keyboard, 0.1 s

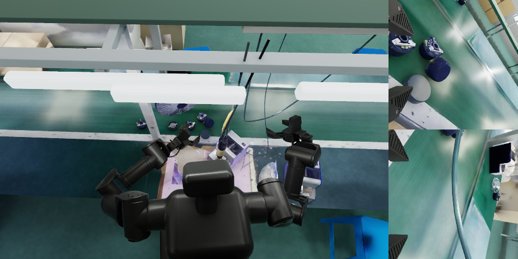R 440 1047 654, -35 57 74, 90 -2 44, 108. L -16 1123 660, 47 49 74, 63 40 -67, 81. Camera 1204, -1 86 51, 100 1 0

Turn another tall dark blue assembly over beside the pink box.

L> d12 f4 w6 k1 q3 l2
